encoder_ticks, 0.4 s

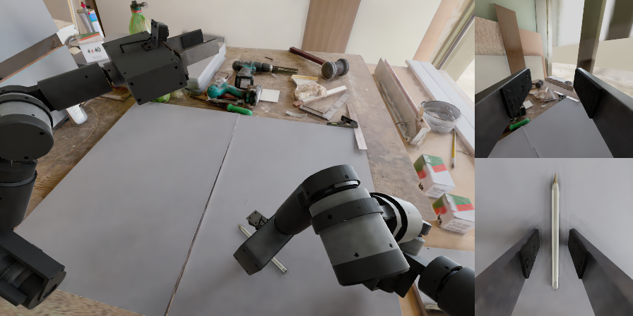R joints 152 -107 26 106 53 -122 -119, 346 -69 36, 19 15 -97, 62 -78 0, 34. L joints -132 -93 127 -110 -36 46 0, 597 24 366, 49 -87 8, -87 -50 0, 50. Torso joints 499. Base. Head -5 45. Camera 152 -6 526, 68 -5 -73, -7 -100 -1
3778,828,2345,3249,2647,661,698,34,551,992,3497,794,1642,2571,2043,50,499,0,0,2048,1990,2560

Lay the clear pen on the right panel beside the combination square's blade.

3776,830,2339,3254,2642,663,698,0,551,992,3497,794,1642,2571,2043,50,499,0,0,2048,1991,2559
